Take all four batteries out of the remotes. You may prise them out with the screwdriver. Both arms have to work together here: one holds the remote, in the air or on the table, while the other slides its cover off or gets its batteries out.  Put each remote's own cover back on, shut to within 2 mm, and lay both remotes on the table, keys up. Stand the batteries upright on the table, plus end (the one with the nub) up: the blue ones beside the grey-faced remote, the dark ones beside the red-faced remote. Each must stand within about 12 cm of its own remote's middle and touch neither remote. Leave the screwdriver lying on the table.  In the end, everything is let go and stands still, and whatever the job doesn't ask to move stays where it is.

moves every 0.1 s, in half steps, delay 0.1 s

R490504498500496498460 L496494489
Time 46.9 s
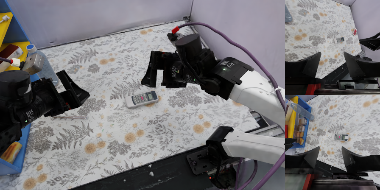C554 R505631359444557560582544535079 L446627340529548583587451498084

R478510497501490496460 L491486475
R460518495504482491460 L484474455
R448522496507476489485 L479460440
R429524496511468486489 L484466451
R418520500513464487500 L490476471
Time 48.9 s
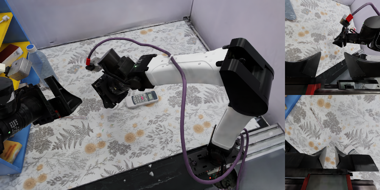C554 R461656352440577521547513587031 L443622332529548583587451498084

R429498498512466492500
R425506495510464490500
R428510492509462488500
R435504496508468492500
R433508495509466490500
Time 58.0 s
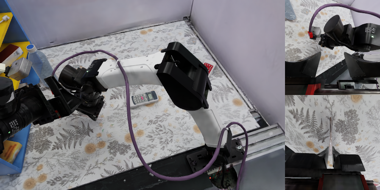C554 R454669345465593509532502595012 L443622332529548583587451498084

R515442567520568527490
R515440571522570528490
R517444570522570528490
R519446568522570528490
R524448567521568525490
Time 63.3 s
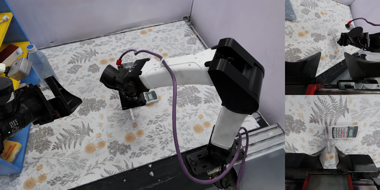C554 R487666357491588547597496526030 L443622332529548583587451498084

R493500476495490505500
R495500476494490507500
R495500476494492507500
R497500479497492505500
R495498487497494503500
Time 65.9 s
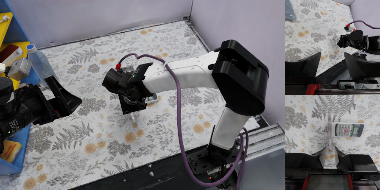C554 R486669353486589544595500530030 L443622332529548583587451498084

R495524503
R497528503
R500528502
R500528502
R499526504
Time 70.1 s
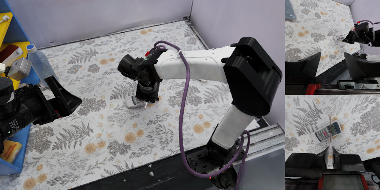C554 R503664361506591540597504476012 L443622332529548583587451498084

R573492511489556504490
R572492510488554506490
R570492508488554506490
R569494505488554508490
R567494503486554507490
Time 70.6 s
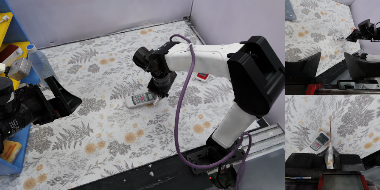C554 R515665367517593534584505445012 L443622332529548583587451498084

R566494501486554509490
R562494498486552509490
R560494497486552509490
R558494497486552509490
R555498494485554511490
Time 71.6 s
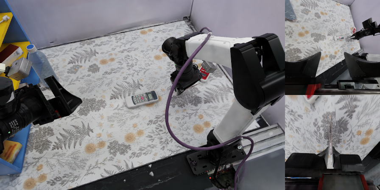C554 R534670371527595513542501409012 L443622332529548583587451498084

R505534495494508507490
R500520498496506507490
R498516498496504507490
R499516496494504507490
R500520492492504506490
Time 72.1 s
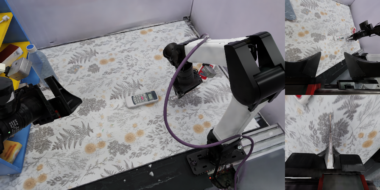C554 R535673372526596514540502409012 L443622332529548583587451498084

R500522490492504506490
R501522488492502506490
R500514490494502507490
R500508492494502507490
R500504492493502505490
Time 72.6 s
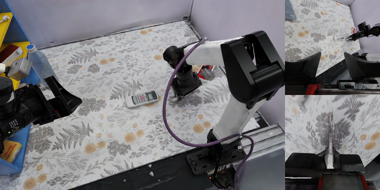C554 R535677372526596514540502408012 L443622332529548583587451498084

R500502490493502505490
R501502488493502505490
R501502488493502505490
R501500488493502505490
R500500490493502503490
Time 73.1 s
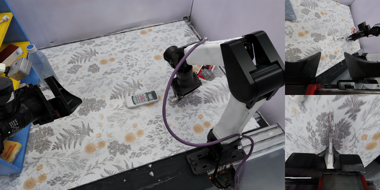C554 R535677372524596513539502408012 L443622332529548583587451498084

R500500490
R502500492
R501500494
R501500496
hold
hold
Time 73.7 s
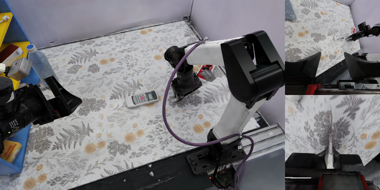C554 R535677371524597511539501408012 L443622332529548583587451498084

hold
hold
R500500500500500500535
R500500500500500500535
R500500500500500500532
hold
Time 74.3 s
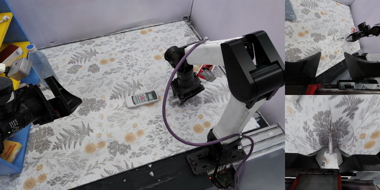C554 R535677370524597510539500408046 L443622332529548583587451498084

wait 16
R500492502
R500484502
R500470502
R500456502
R495436503
R488422506
R483428504502484500500
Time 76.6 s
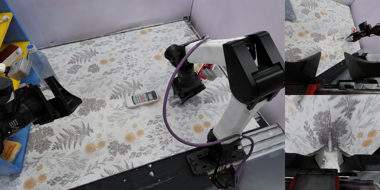C554 R534672371524597510539500408046 L443622332529548583587451498084

R481444496500470500500
R479462491500456498538
R477470491500446498538
R476470497502442498528
R475472502504440501500
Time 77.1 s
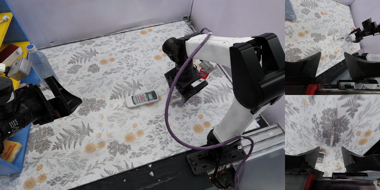C554 R532667370522597514556500417084 L443622332529548583587451498084

R470476505506438501500
R465478508507438504500
R463478508507436504500
R463480508507436504500
R464482506507436504500
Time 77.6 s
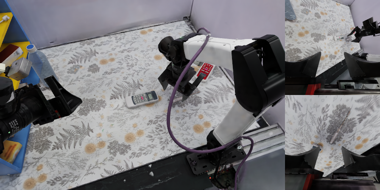C554 R528666370515597520580500440084 L443622332529548583587451498084

R464482506507436504500
R464484506507436504500
R464484506507436504500
R462484504507436504500
R462484504507436504500
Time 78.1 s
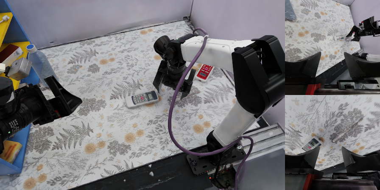C554 R523666370506597525596501471084 L443622332529548583587451498084

R460484503507436504500
R460484505507436504500
R459484507509436504500
R459484507509436504500
R457484509509436506500
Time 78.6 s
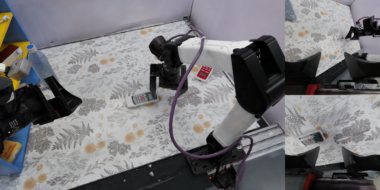C554 R519665369497597526600502505084 L443622332529548583587451498084

R457484509509436506500
R455484510509434506500
R453484510509434506500
R450484511509434506500
R450484513509434506500
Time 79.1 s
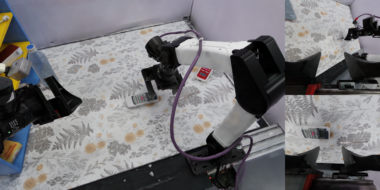C554 R514665368487596523591503542084 L443622332529548583587451498084

R447482515508436508500
R447480515508436508500
R447480515508436508500
R446480512508434508500
R446482512508434508500
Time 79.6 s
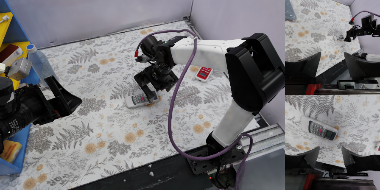C554 R509665369479596518572503570084 L443622332529548583587451498084

R446482510508434508500
R449482509508434510500
R449480507506434510500
R450480505506434508500
R450482503506434508500
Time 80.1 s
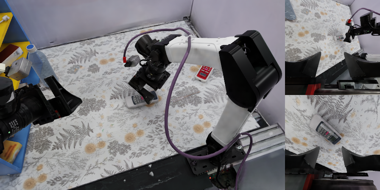C554 R503665370472595511544502590084 L443622332529548583587451498084

R451484499505434507500
R455484498503434507500
R453484498503434507500
R454484496503434507500
R463484493503450507500
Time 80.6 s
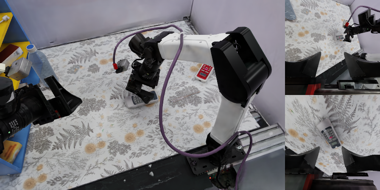C554 R498664370469595502511501599084 L443622332529548583587451498084

R464484494501452506500
R466484494501454506500
R464484496501456506500
R463486493501454506500
R463486492501452506500
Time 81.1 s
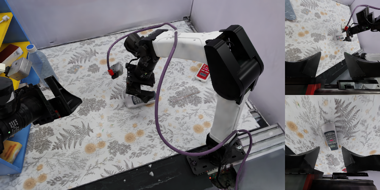C554 R495664370469595497491500600084 L443622332529548583587451498084

R465486492501456506500
R471486493499466506500
R475486492499478506500
R479486493499484506500
R479486493498490508500
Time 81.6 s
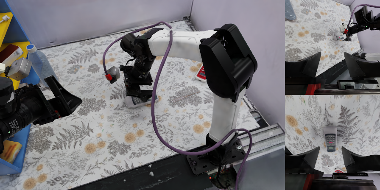C554 R493664370470595493475499597084 L443622332529548583587451498084

R479486493498490508500
R479486493496492507500
R483488494499494506500
R487492495
R495500497
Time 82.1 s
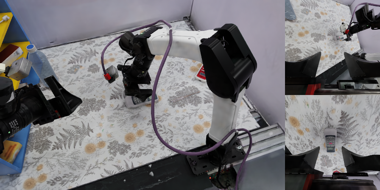C554 R490662369467594491471499596084 L443622332529548583587451498084

hold
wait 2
R502520502
R502538502
R502552500
R504558499
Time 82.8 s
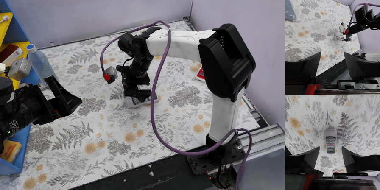C554 R490664369467594490471499596084 L443622332529548583587451498084

R505556497
R502540500
R502534500
R502530498
R505534497
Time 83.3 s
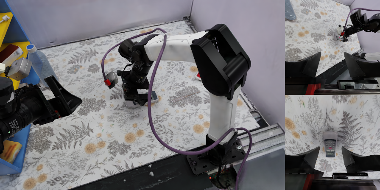C554 R489670369467594491471499596084 L443622332529548583587451498084

R507536495
R507536495
R507536495
R507528495
R507524495
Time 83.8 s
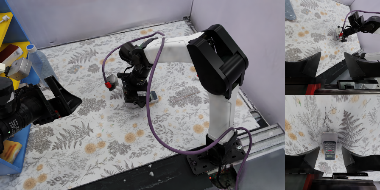C554 R489674370467594490471499596084 L443622332529548583587451498084

R510518494
R510516494
R510516492
R510516492
R510512494
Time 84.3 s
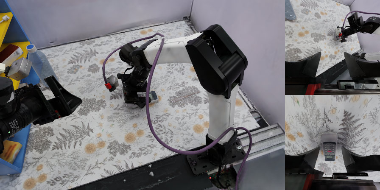C554 R490675369467594490471500596084 L443622332529548583587451498084

R504506499
hold
hold
hold
hold
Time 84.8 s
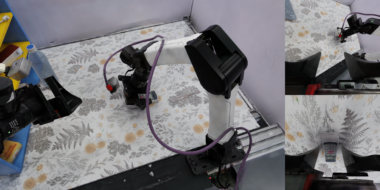C554 R490676369467594490471500596084 L443622332529548583587451498084

hold
R502500498500500500460
R502500500500500500460
R502500500500500500467
R500498500500500500487
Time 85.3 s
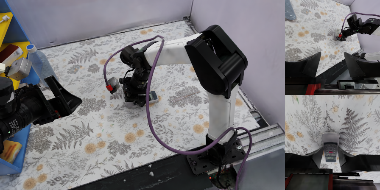C554 R490676369467594490471500596054 L443622332529548583587451498084

R500498500500500500487
R500498500500500500487
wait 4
R500490500 L505506505497498493500
R500482500 L510512509497498485500
R500468500 L518516512495496478500
R498454502 L521520515494496474500
R496432501 L525520516493496470500
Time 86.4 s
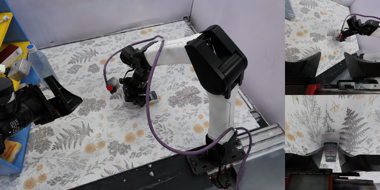C554 R491676368468594489471501596054 L444623333530548583584446500084

R488408506 L525518518495498468500
R484408509498510510490 L525518518495498468500
R484418507490522516490 L527518516495498468500
R490442500480532518490 L529512517495498468500
R491456496470540522490 L527510516497496467500
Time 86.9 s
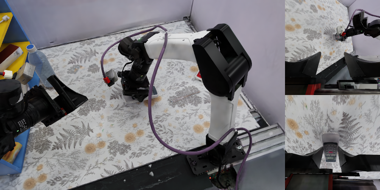C554 R489667368466593487475504597054 L448628335535547581575434506084

R489458502470544524490 L527512516495496468500
R485456503469546528490 L525514516495496468500
R481456502469546530490 L525512518495496468500
R479456501469546530490 L525512518497498467500
R479458501468546532490 L525512516497498467500
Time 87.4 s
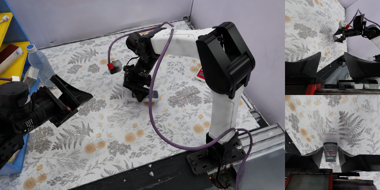C554 R490664368454587481500521598054 L451631338540544581563423511084

R482462500468546532490 L525510516497498467500
R482462498468546532490 L525508516497496467500
R479460501468546532490 L525508516497496469500
R477456503470546532490 L525508516497496469500
R476456507470546532490 L526508514497498469500
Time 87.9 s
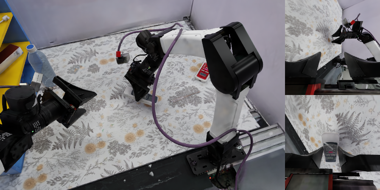C554 R490663366438576481525542587054 L454635342543540581547414517084

R478456507470546532490 L528508513497500469500
R477456509472546535490 L526508510497500469500
R477456511472546535490 L528506511499500469500
R477454511472544535490 L526504510499500469500
R474450515474544535490 L526502510498500471500
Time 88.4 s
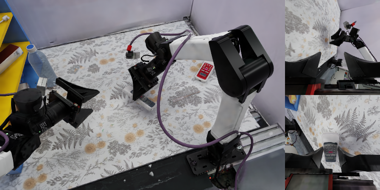C554 R489662365427567486540559570054 L457638344546536581534408521084

R476448517474544535490 L525502508498500471500
R476448517474544535490 L525502506498500471500
R477448519474544535490 L528504504498500471500
R477448519476544535490 L528504504498500473500
R479446522476544533490 L525502506500500473500
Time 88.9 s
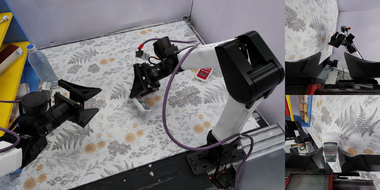C554 R487661364418557496549575545055 L459641347548532581520405525084

R481444522478544534490 L523502505500500473500
R480442526478544534490 L523502505500500473500
R484444527480546534490 L523502505499500475500
R485446531478548532490 L524500503499500475500
R484448533480550532490 L522500503499498475500
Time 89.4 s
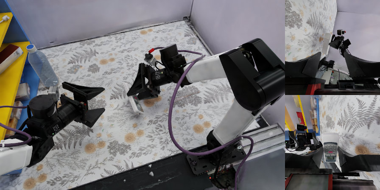C554 R486658363412547507547587517055 L462643349551528582507404528084

R484446535481550530490 L520502502499498475500
R484446533483550531490 L518502504499498475500
R483444531483550531490 L517502506499498475500
R483442531485550531490 L517500506501498476500
R485442531483550531490 L519500504501498476500
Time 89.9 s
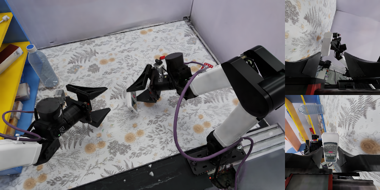C554 R485657364412541526538591485055 L466646351553523581494405531084

R486442534483552531490 L518500504501496476500
R489442532482552533490 L516498504499496475500
R491446531492540527490 L524494510502496480500
R495450532499528522490 L531488515503496486500
R496452534508520518490 L539486519504498491500
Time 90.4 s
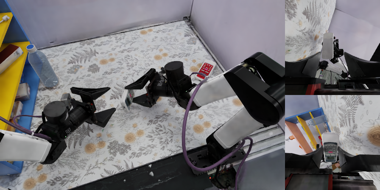C554 R483655364416539537526590466055 L470649352554521581485407534084

R496454528511514515490 L537476525506496493500
R497458524513510513490 L533472528508496494500
R496460519512508511490 L522480521505496495500
R496464516512504511490 L517486516503496497500
R495472511510502509490 L517490516
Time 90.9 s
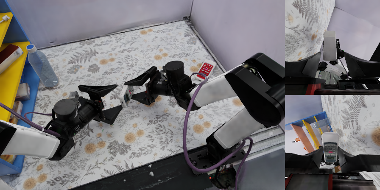C554 R483652366416535542521592467055 L474648355554519582484407532084

R496482507507500506490 L521488515
R499492504 L523492516
L523494516
L518496512
L512496509
